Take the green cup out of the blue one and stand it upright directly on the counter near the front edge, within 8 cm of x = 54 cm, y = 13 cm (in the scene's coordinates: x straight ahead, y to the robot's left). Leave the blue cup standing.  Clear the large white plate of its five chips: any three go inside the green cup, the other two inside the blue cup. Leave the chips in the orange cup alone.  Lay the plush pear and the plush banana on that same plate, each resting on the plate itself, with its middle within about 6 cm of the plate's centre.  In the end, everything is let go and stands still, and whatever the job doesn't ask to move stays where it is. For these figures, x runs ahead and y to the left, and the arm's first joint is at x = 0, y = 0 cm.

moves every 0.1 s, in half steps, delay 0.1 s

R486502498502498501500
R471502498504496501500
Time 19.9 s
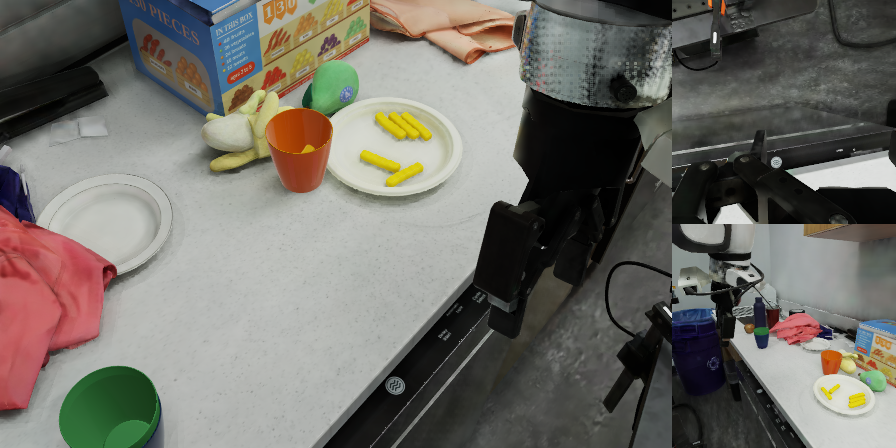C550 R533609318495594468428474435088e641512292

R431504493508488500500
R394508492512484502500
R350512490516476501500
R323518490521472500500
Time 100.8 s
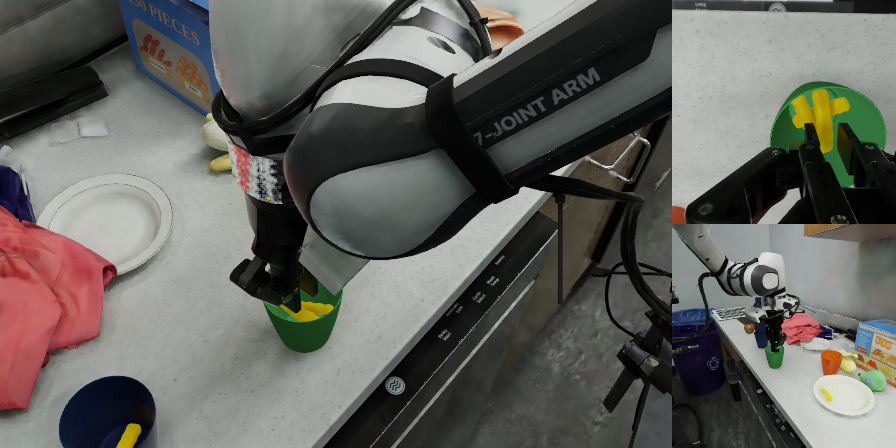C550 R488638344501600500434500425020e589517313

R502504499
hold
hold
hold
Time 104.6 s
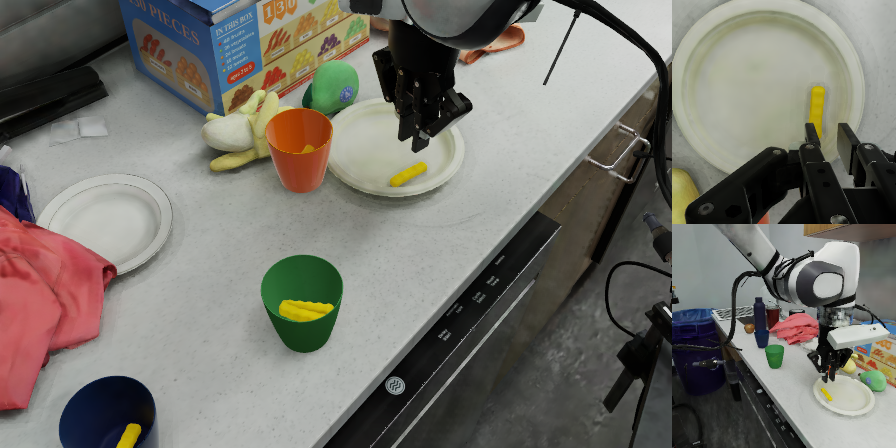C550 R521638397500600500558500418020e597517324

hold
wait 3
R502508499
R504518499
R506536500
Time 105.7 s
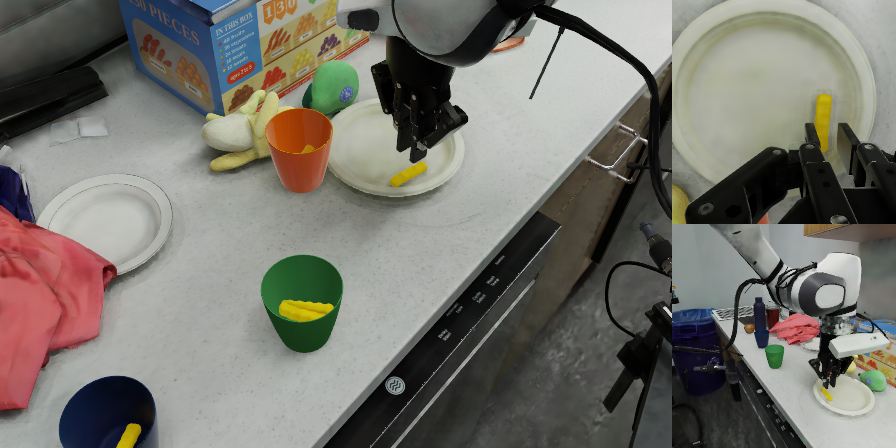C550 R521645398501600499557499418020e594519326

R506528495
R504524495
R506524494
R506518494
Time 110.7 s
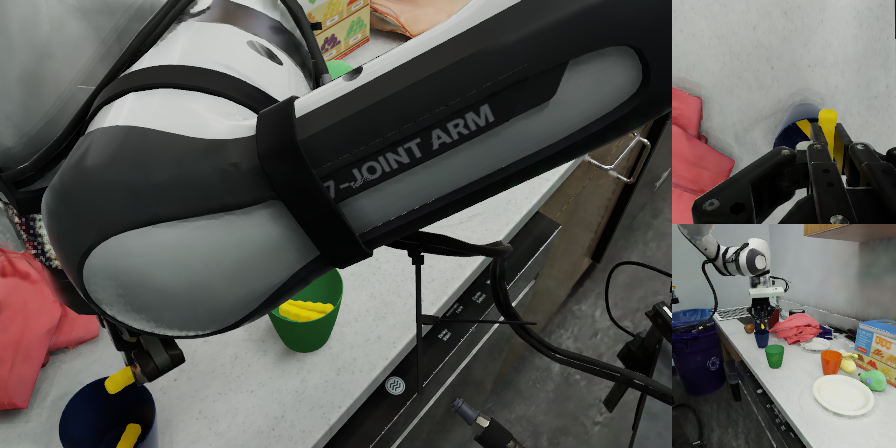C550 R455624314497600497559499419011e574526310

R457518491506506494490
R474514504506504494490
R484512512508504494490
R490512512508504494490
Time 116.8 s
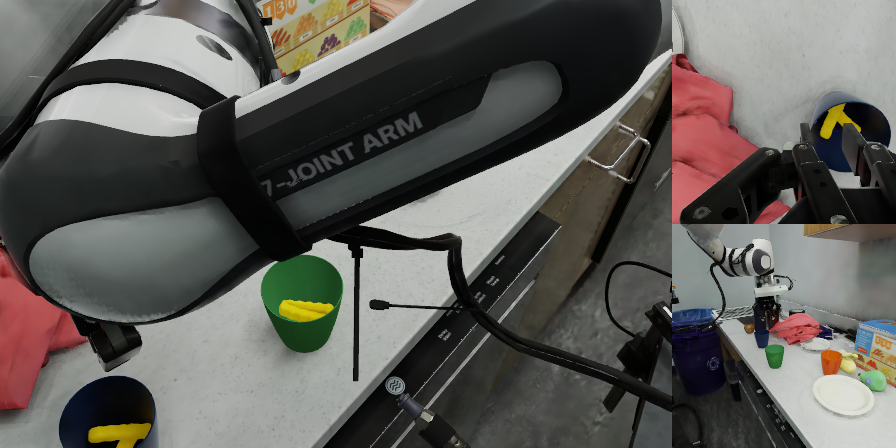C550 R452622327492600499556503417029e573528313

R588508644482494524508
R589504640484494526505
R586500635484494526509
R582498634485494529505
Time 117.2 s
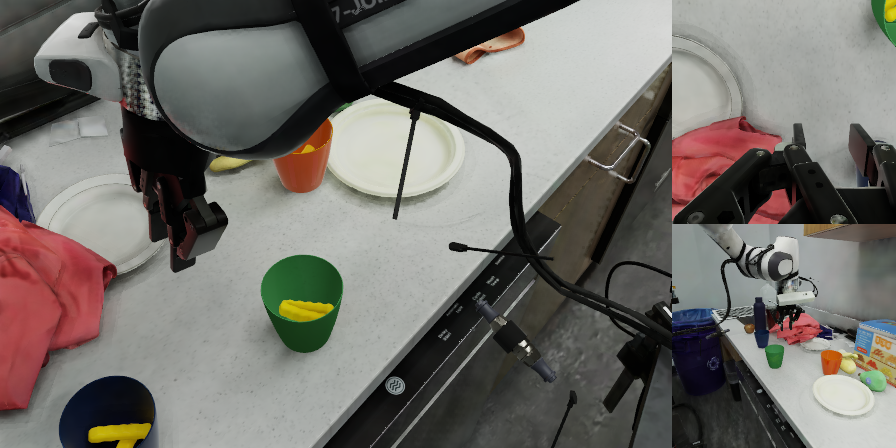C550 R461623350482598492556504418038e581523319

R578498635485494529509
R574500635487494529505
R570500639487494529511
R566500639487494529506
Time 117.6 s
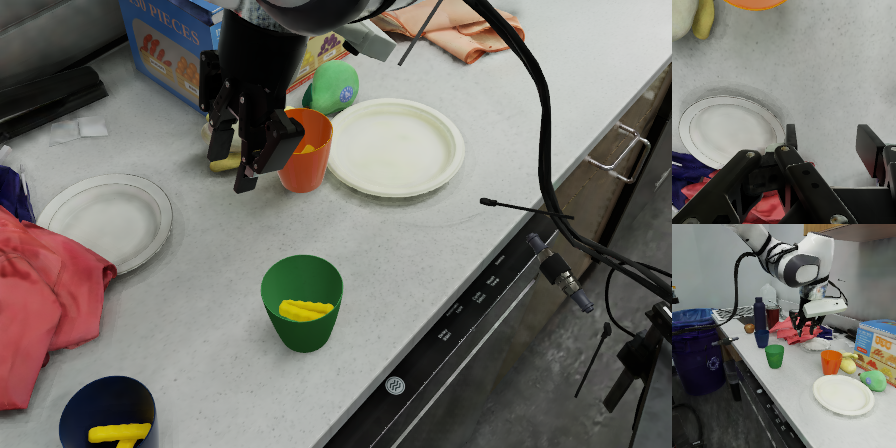C550 R474623377468593484557505418048e589521326

R562500640486494531511
R558504639486494531505
R552518637484492531508
R543528641485492529500
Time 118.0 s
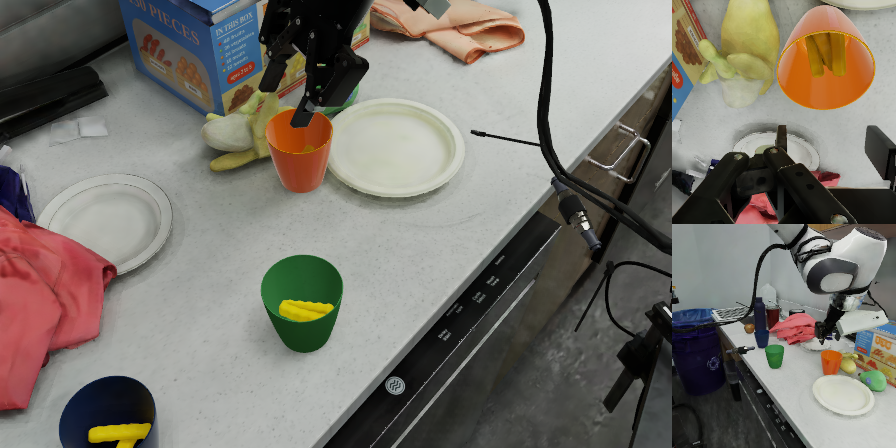C550 R486623400455587480555510417059e592523334

R530542626486492525500
R517554614487492521500
R501550580491492516500
R490540553491492514500
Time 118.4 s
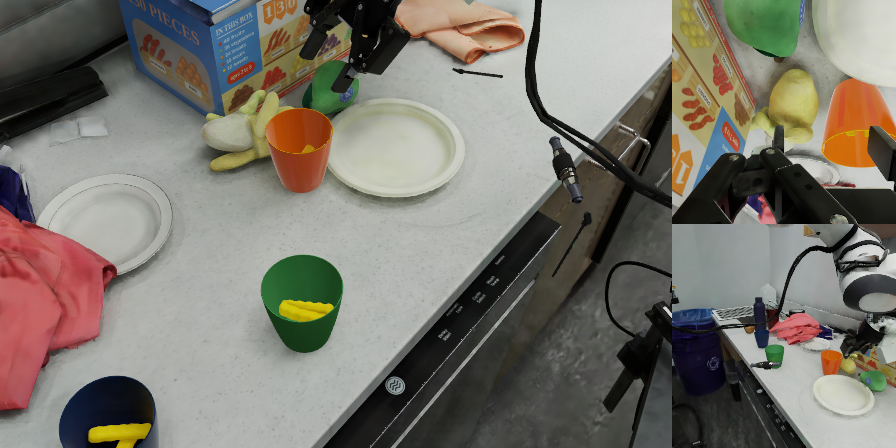C550 R495630419449582476555510417063e593528344

R480520525495492511500
R476504509495492511500
R479494500495494509500
R482490497495494509500
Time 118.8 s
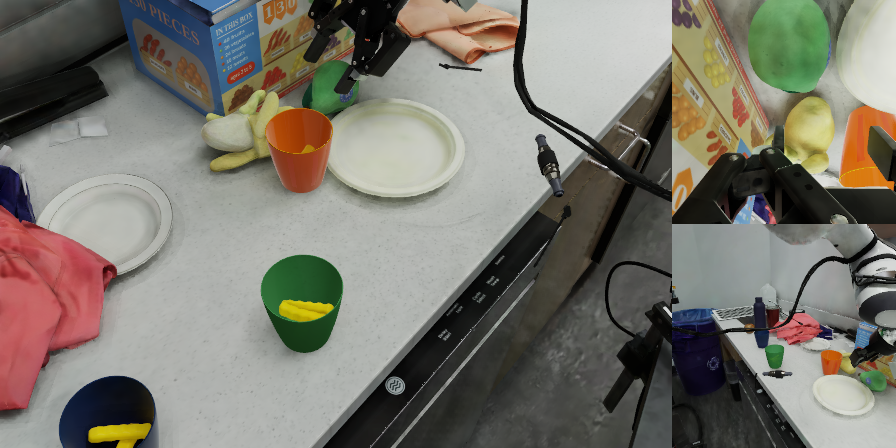C550 R494634422448581475555510417063e592532349

R485492495496494507500
R485494495496494507500
R488498498498496506500
R494502500
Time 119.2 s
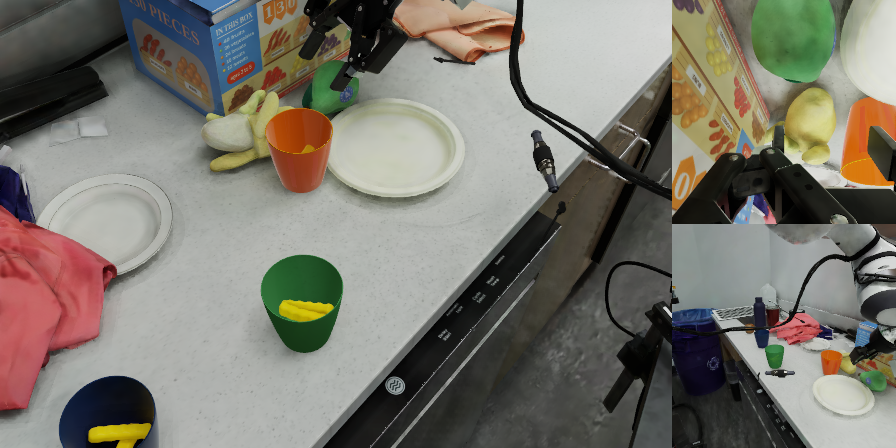C550 R492632422446580473556511418063e591533349

R498504501
hold
hold
hold
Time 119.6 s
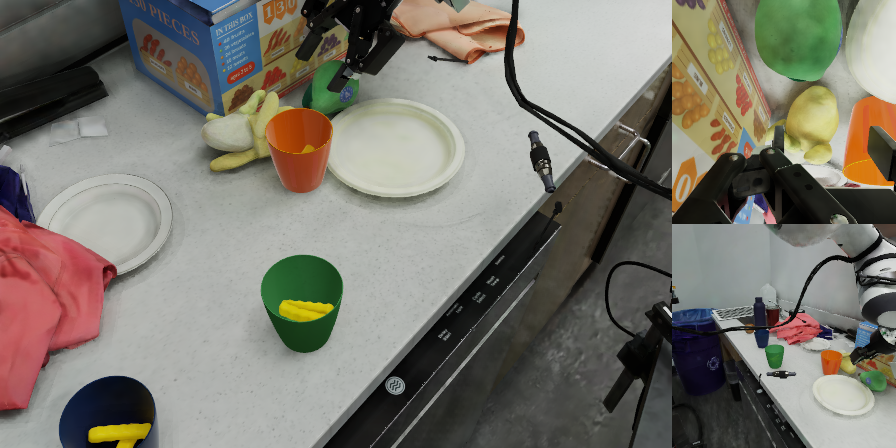C550 R492633422445579473557511418063e591534350

hold
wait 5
R495506494
R490514493
R476534484
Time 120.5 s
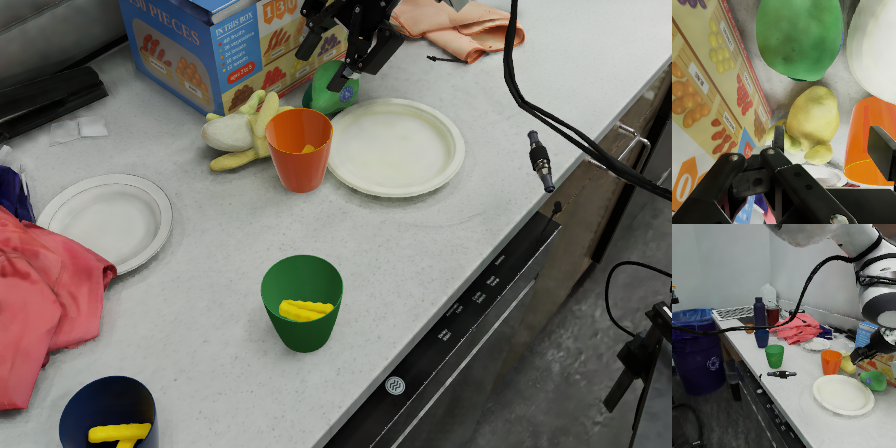C550 R492633421445579472557511419063e590534350

R463552478
R456564480
R457566485
R464554493
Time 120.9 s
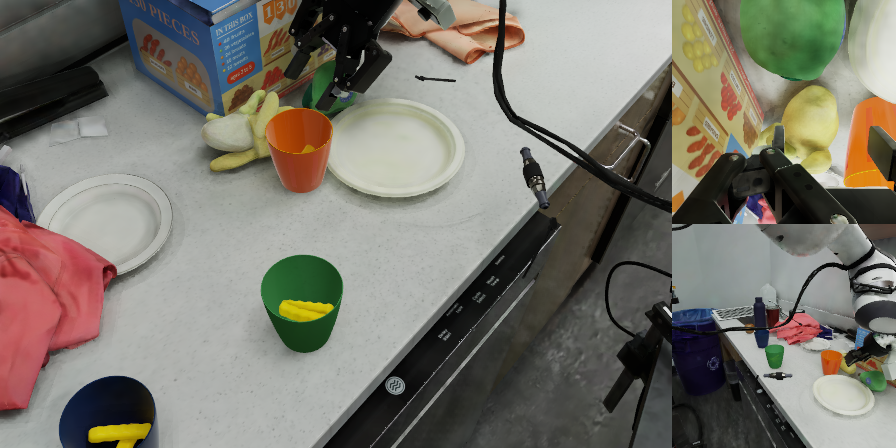C550 R487640417446579471558509419063e588536350

R469542499
R472532504
R475522507
R475520505
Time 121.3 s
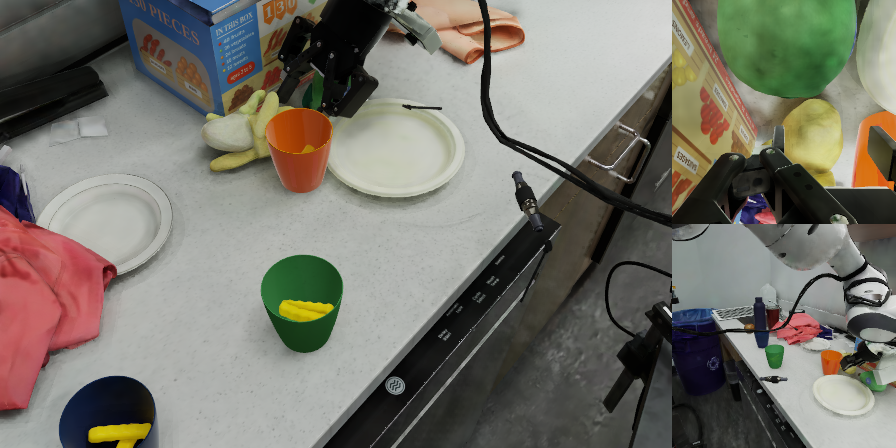C550 R484645415447580471558509419063e585539351

R475518505
R475520505
R479516506
R479518506
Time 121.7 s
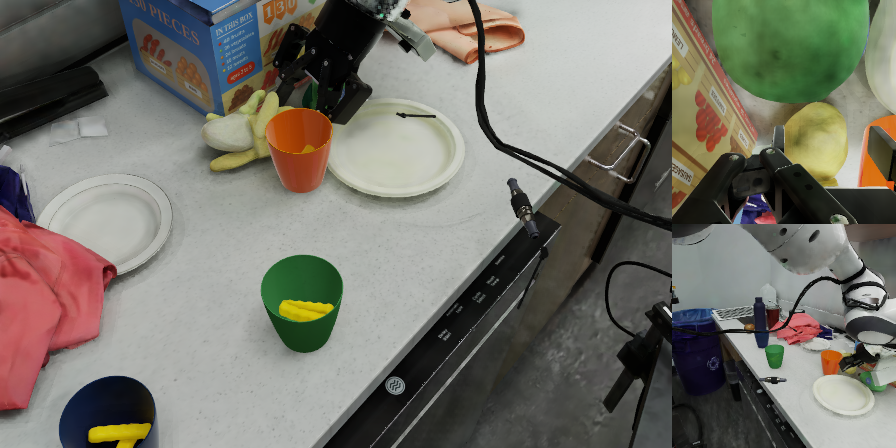C550 R483647415447580471558509419063e584540352

R478518504
R478518504
R482514505
R483510507
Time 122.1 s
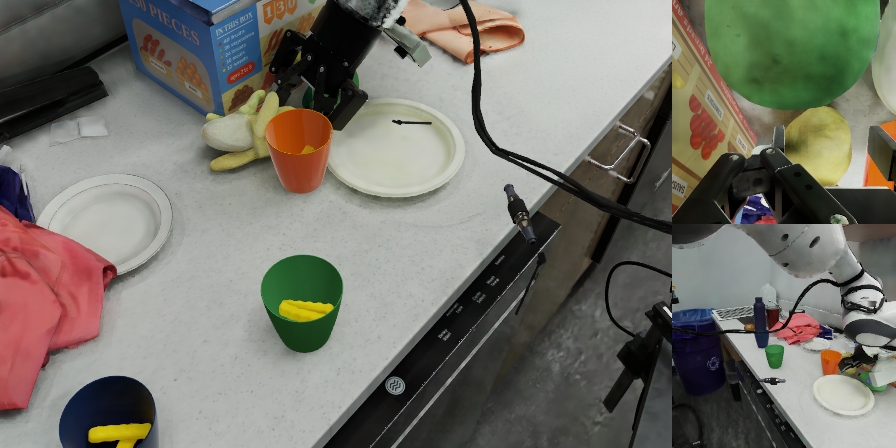C550 R481649414447580471558509419063e583541352

R487508509
R487506509
R487506509
R489506507
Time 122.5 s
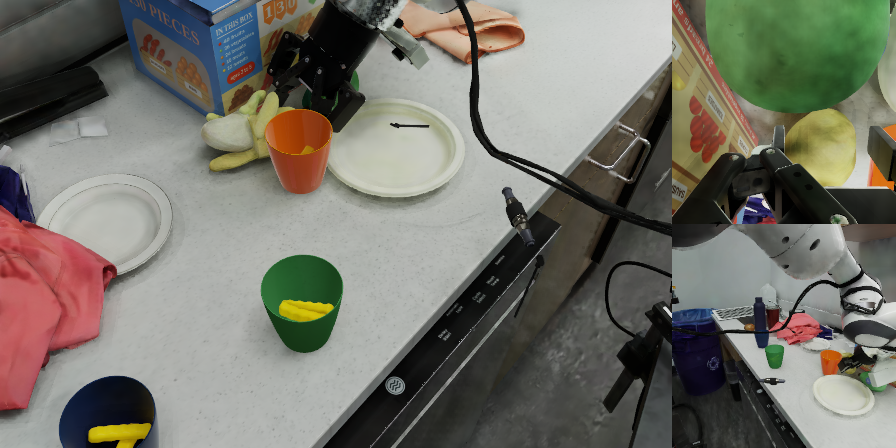C550 R480650415446580472557510419063e583541352

R494504505
R499502504
R501498502
R501498502
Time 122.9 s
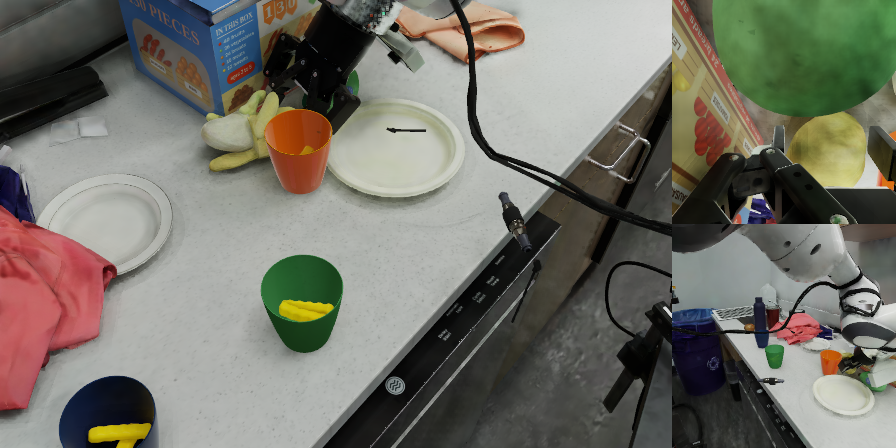C550 R480650415446579473557511418063e583542353

hold
hold
hold
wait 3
R502500499498500499460
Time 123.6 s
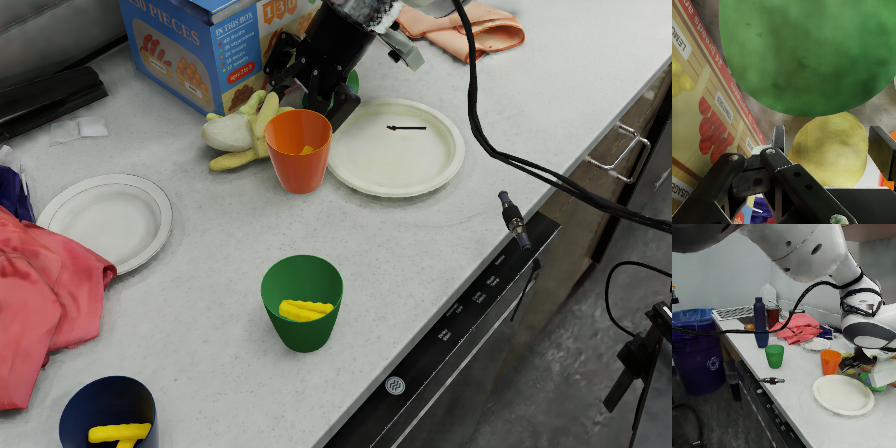C550 R479650415445579473557511418063e583542353

R502500499498500499460
R502500499498500499460
R502500499498500499460
R502500499498500499460
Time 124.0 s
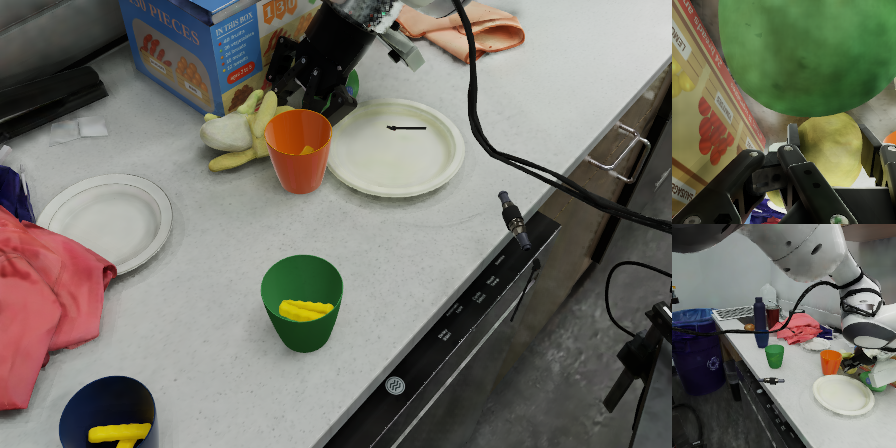C550 R479650415445579473557511418044e583542353

R502500499498500499460
R504488501505492506460
R507476504509486511490
R504450507515482519490
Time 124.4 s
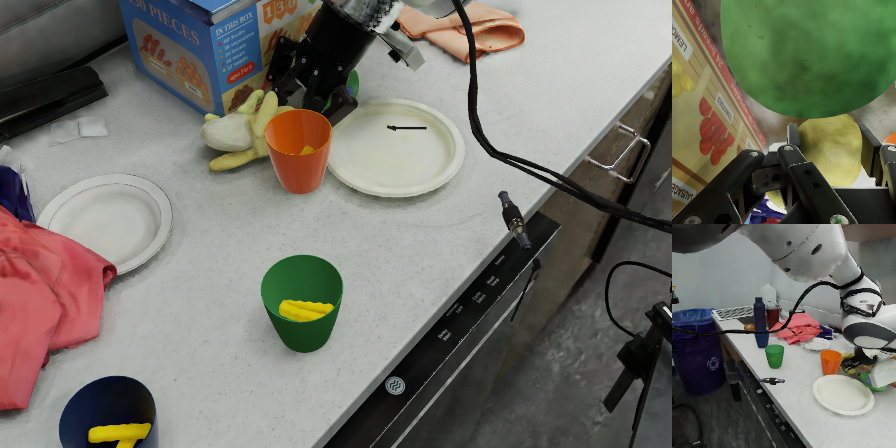C550 R480650416445579473558514420044e584542353

R501426509518480524490
R501400504521484527490
R502384501521486525490
R518380489516490517490
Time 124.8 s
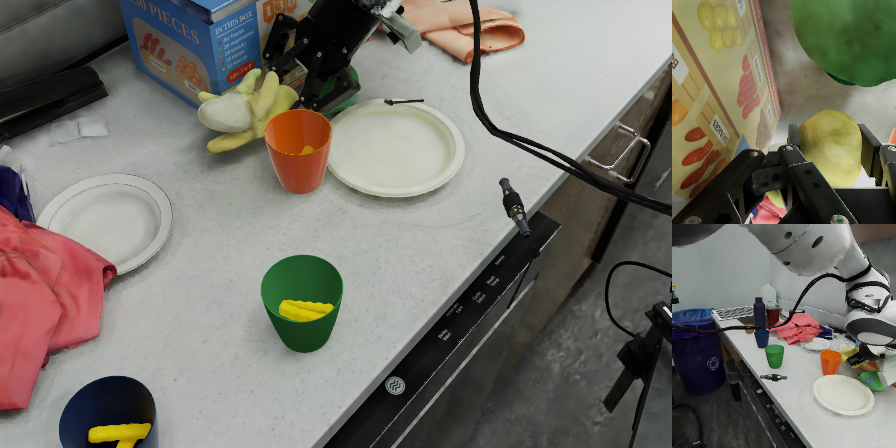C550 R478640419437574475562528427044e587539353

R533382481510492509490
R557412469502516501490
R576442463497538497490
R611474450490566491490
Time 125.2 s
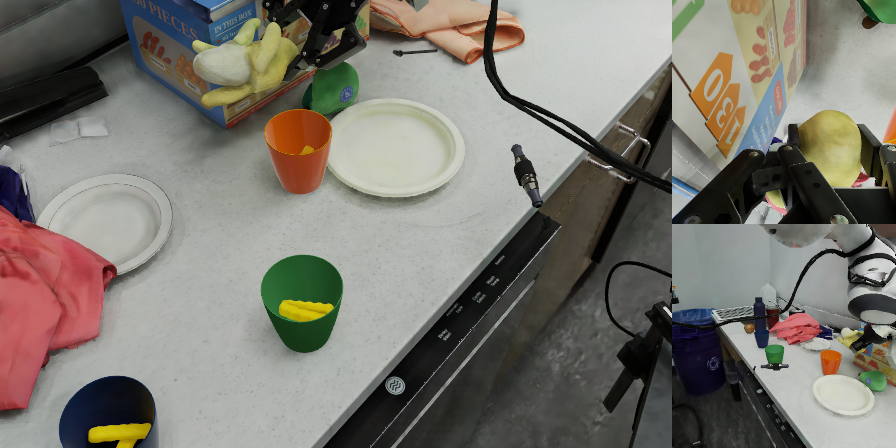C550 R480625419433571479558534426044e592531347

R638494444488586486490
R650506441488596486490
R649510437488602486490
R631510435488602490490
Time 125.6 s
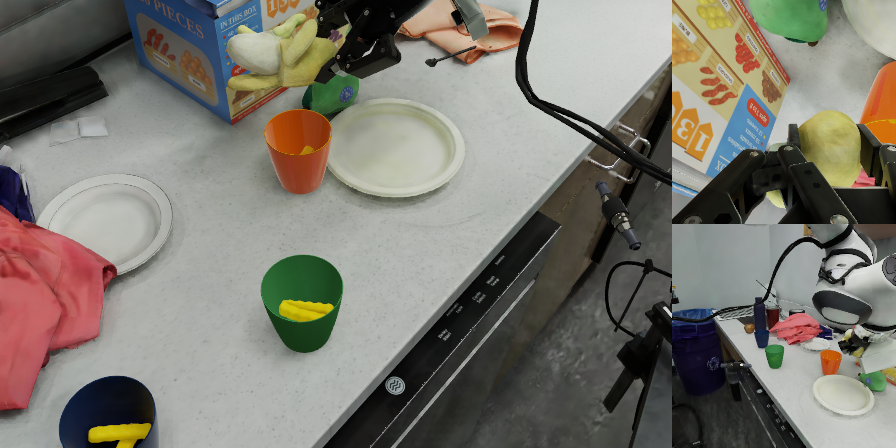C550 R495626416431572504521526406044e598521334

R611510438488602492490
R597512444489602496490
R583510454490596497490
R566508464492570498490
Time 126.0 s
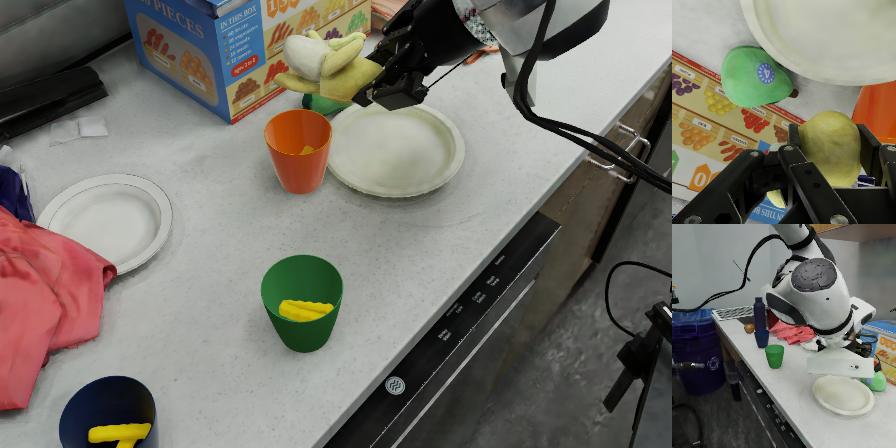C550 R508629409443575533470519406044e600516324

R559508472491564495490
R546502487498548499490
R540504493497544497490e462504465
R528504496499538498490e455506455
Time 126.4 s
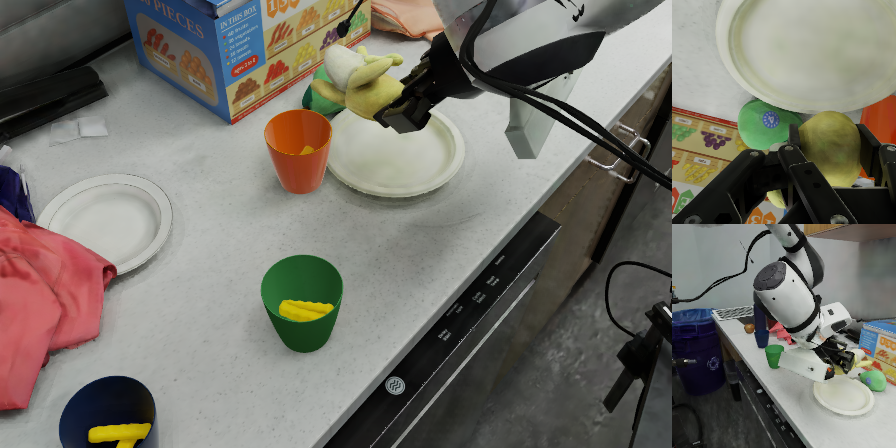C550 R515631405454578543446514417043e597516320

R524502497501534498490e449508447
R516496501506528500490e446510437
R525502499505542497490e427520417
R525498499507540498490e432520421
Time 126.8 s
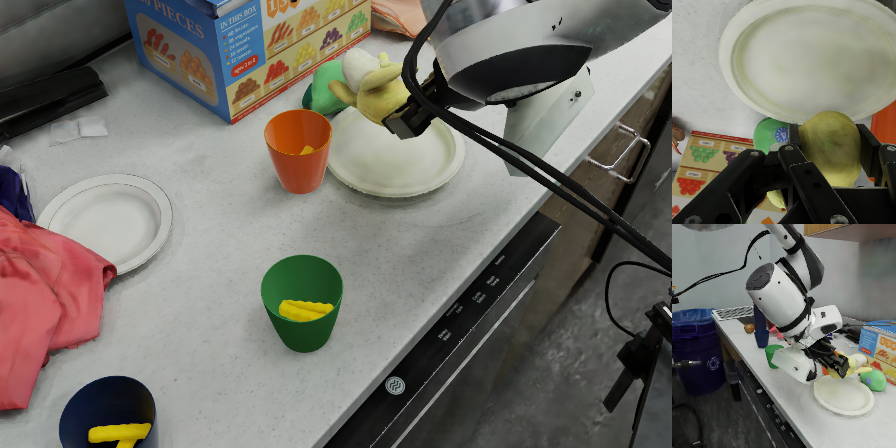C550 R517633404460578548434512425043e591517314

R536506490502564499490e420530425
R543506490501576498490
R543510488501580498490
R536508498501564498490
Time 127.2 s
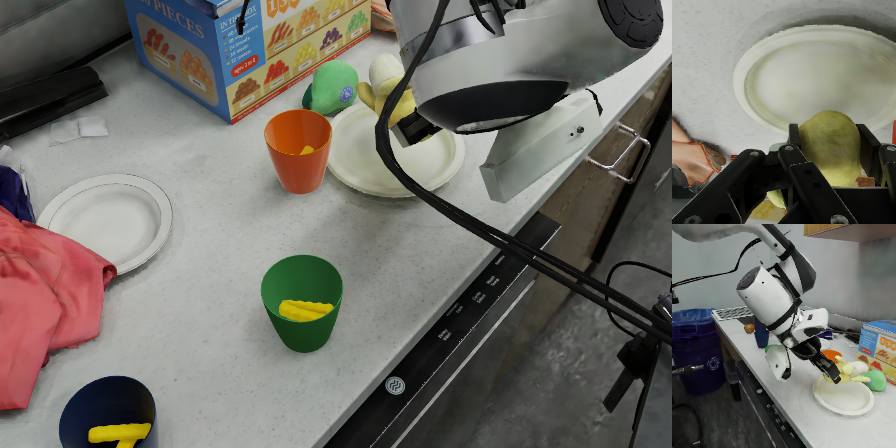C550 R522635400476580556415510449043e583520307

R531504507502550499490
R521496513503532497490
R515490511502520499490
R512486510502512499490
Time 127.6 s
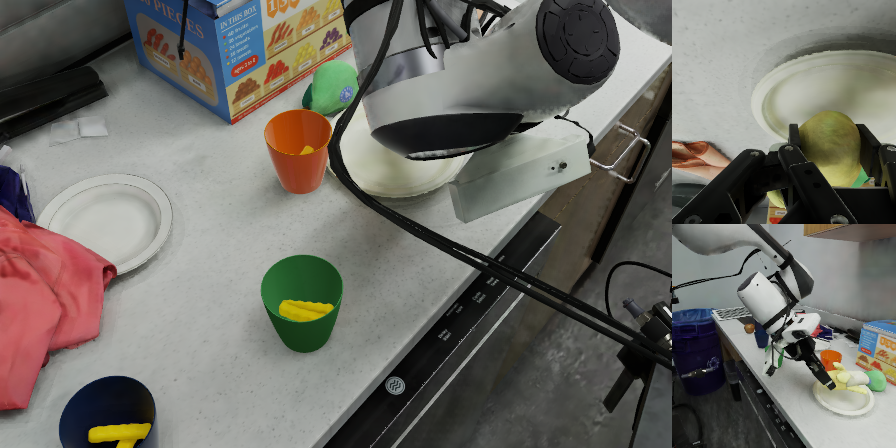C550 R525637400487579559407511465043e577524305

R510486507502508499490
R511486504501508498490
R511486504501506498490
R508488502
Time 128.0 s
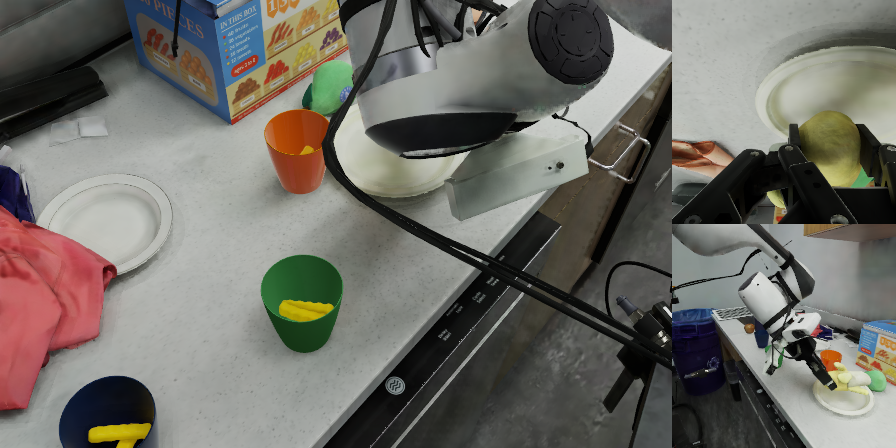C550 R526636400489579560406511467043e576524305

R504492501
R501496496
R499498496
R499500496
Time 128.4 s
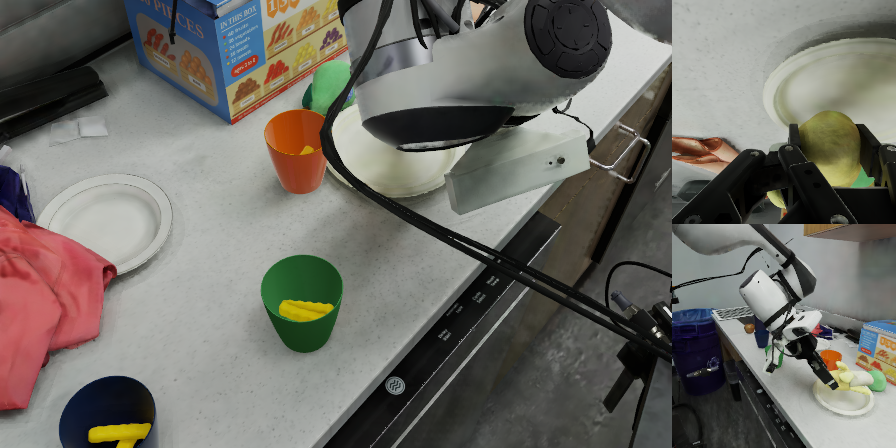C550 R526635401490579560406512469043e576524305

R499500496
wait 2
R501508498
R501518496
R503542497
R504564495
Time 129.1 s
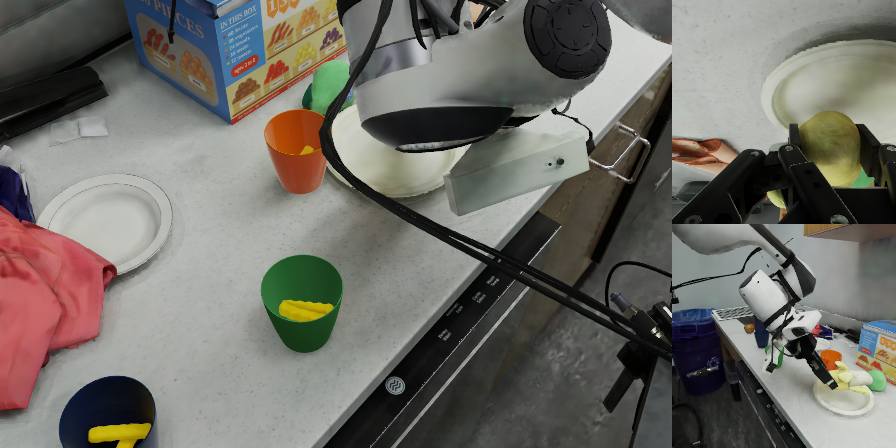C550 R526636401489579560406511469043e575525305

R503572497
R502572499
R502562501
R501550502
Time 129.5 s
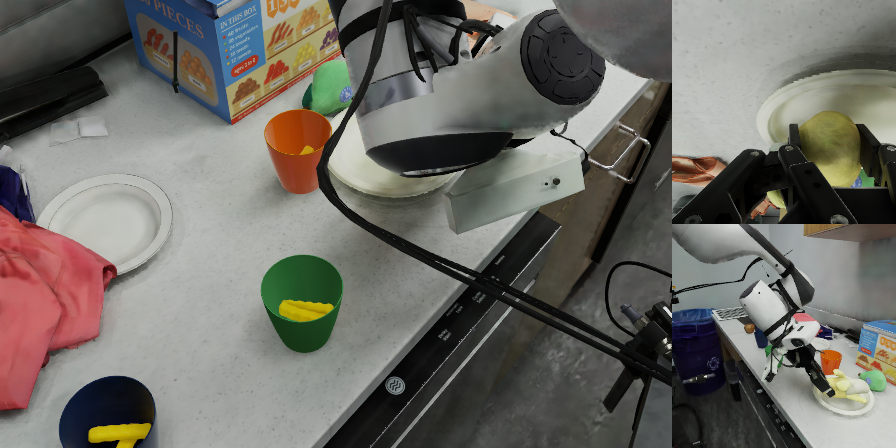C550 R526643400489580559406510469043e573527304

R501534504
R501522504
R500514506504500501519
R500510506504500501519
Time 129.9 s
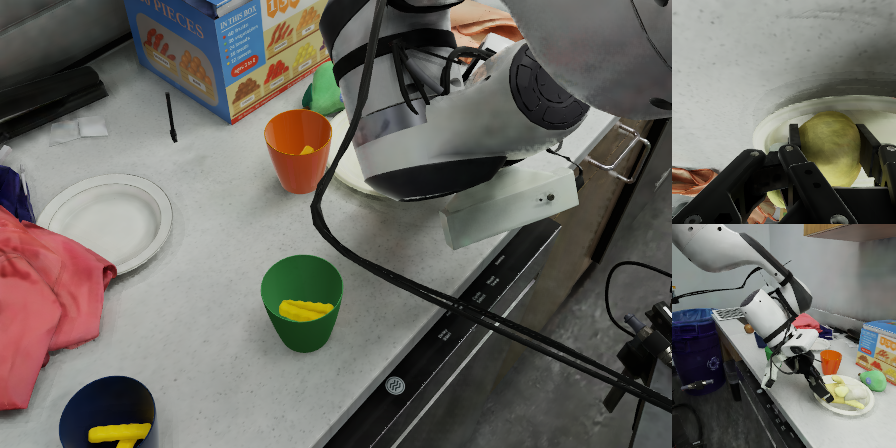C550 R526647399490580559406512469043e569530302

R500508506504498501519
R500508506504498501512
R503500497
R507488485
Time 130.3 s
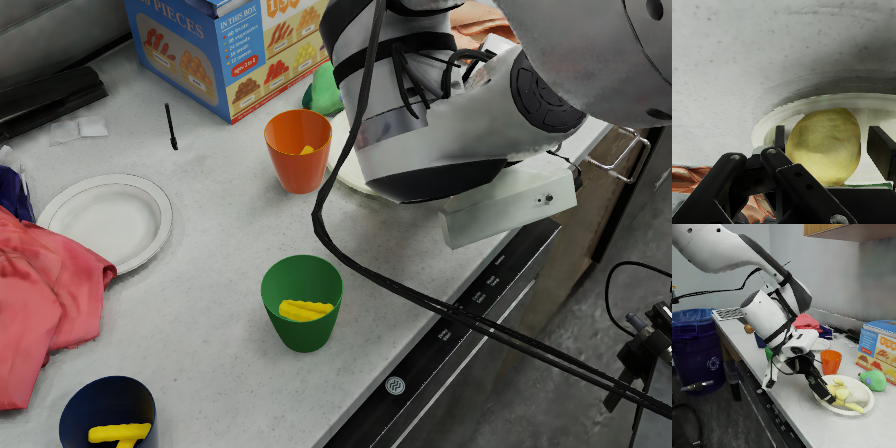C550 R526647400490579560406511469062e569530301

R507462469
R507436458
R507408462498500501512
R505386470496500501512
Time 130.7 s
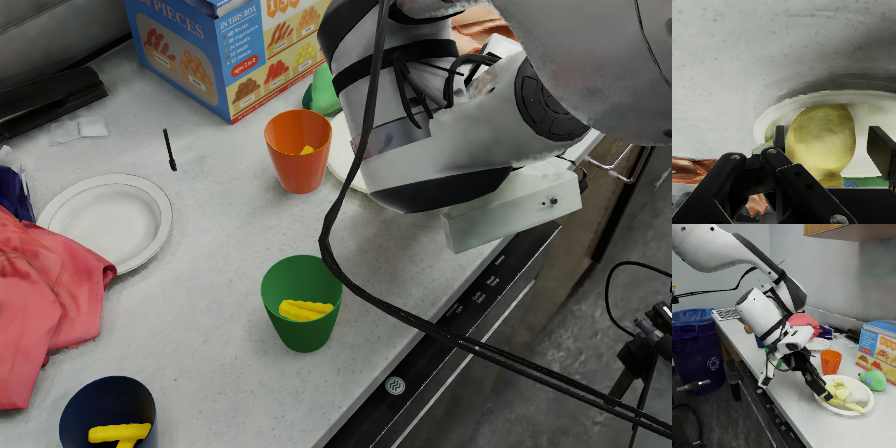C550 R526642396491578562406513470065e571528298

R505392483495498503513
R504404495495496503505
R502432501496494501500
R503456503
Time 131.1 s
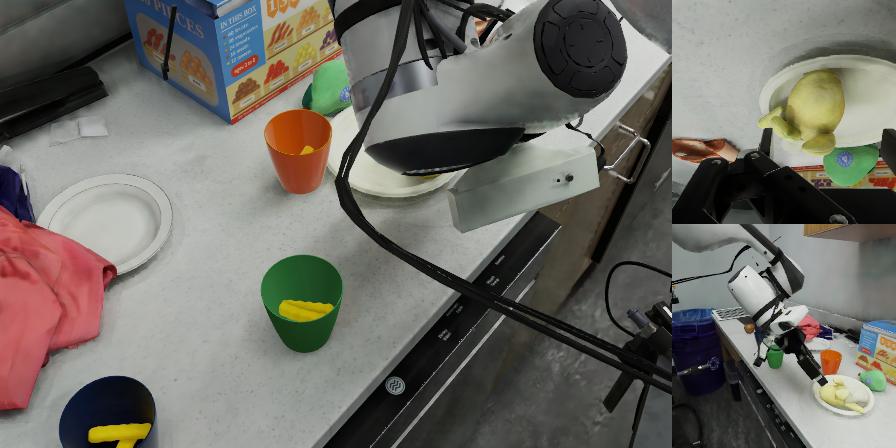C550 R526630394489579561405510470079e579522300

R503472503
R504480501
R502484499
R502484499
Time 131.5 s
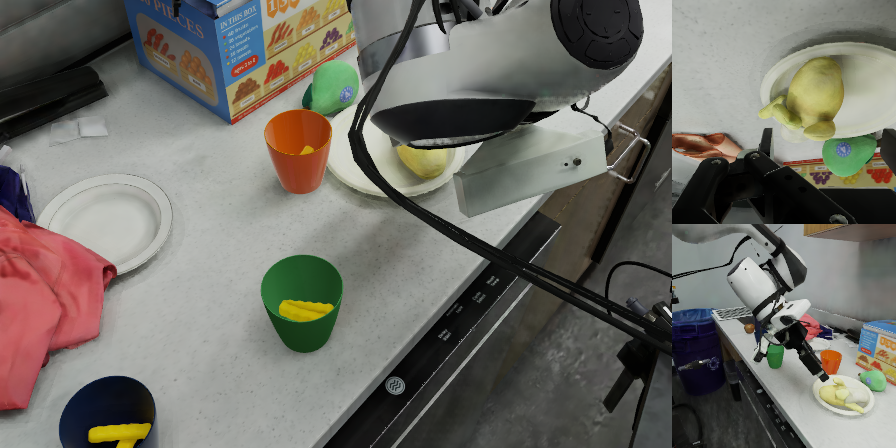C550 R527629394489579560405510469079e582520302

R500484500
R499486504
R499490504
R499494504
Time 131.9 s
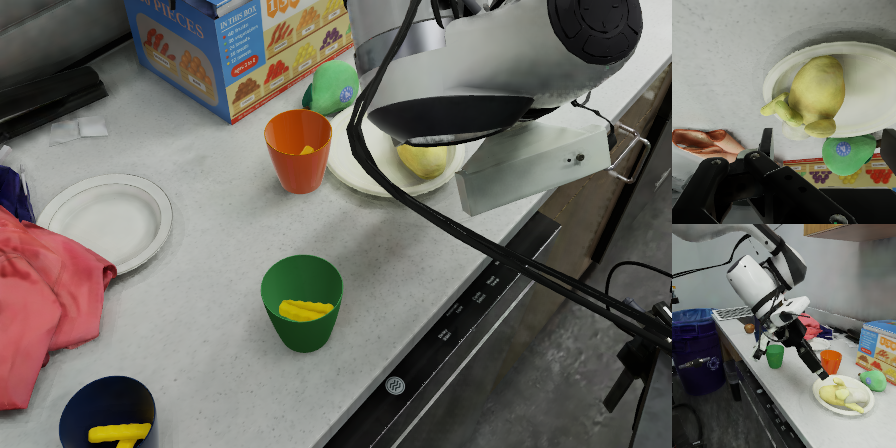C550 R527627394489579560406512468079e583520303

hold
hold
hold
R501504498
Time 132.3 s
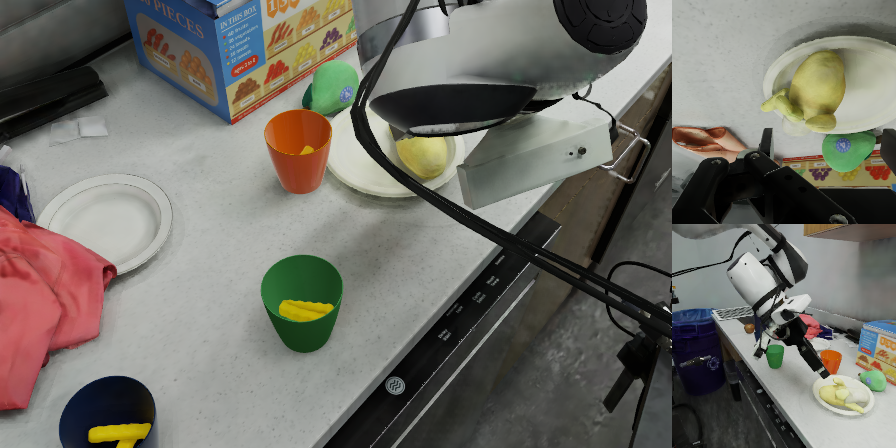C550 R526627394489579560406511468079e584520303

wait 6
R499502502e495502494
R496500507503502503500e495502496
R489496515505502506500e494502498
R480492523505500510500e496502501
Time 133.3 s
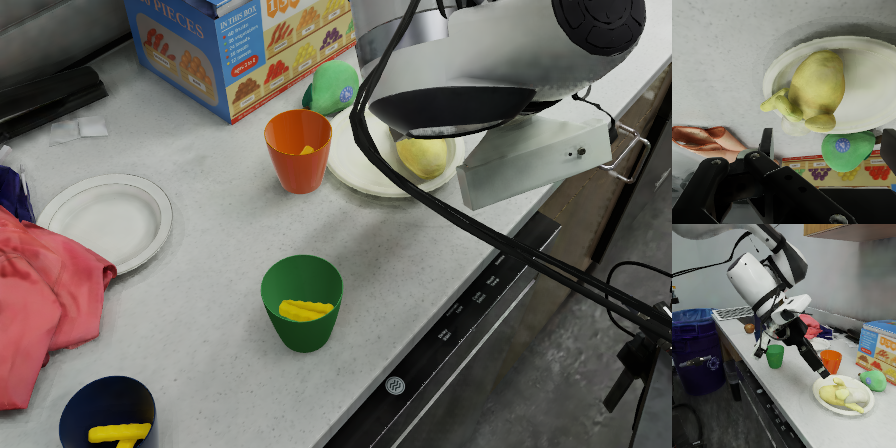C550 R526626395489579561406511468079e583520303

R470490530506500514500e495502503
R459488538505498518500e494504505
R449486545506498523500e493504508
R440482553505496525500e494504513
